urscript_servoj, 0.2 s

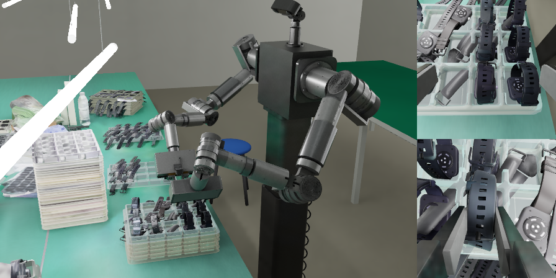R joints 152 -107 -117 -39 49 78 -55, 517 144 134, 5 64 -77, 100 -7 0, 20. L joints -128 -68 108 -82 -76 100 68, 534 323 193, -8 -70 -71, -99 11 1, 80. Camera 936 1619 903, -32 -88 -34, -94 34 0
servoj([2.6508, -1.8617, -2.0407, -0.6873, 0.8566, 1.3531, -0.9674]) # right
rq_move(192) # right
servoj([-2.2290, -1.1902, 1.8884, -1.4274, -1.3243, 1.7518, 1.1877]) # left
rq_move(1) # left

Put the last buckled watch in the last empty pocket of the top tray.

servoj([2.6484, -1.8618, -2.0412, -0.6809, 0.8578, 1.3472, -0.9734]) # right
rq_move(135) # right
rq_move(0) # left
